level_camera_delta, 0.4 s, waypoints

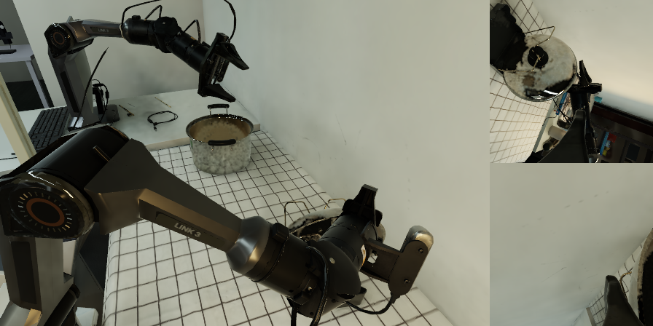R 200 336 348, 56 32 77, -21 95 -24, 30. L -21 182 604, 74 35 -57, 38 -92 -6, 69. Camera 534, 0 54 84, 100 0 0

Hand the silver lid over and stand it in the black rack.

R492497491499500500503 L500500500500500500501
